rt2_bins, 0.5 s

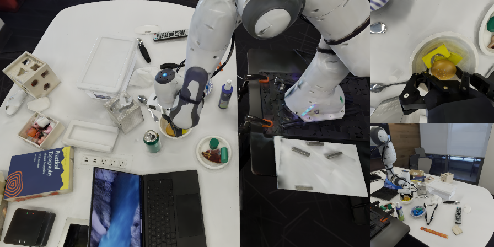R 508 84 21, -5 8 -100, -51 86 9, 79. Camera 416 544 994, 4 -45 -89, -100 -8 0

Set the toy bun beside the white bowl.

0 128 129 128 128 128 128 27
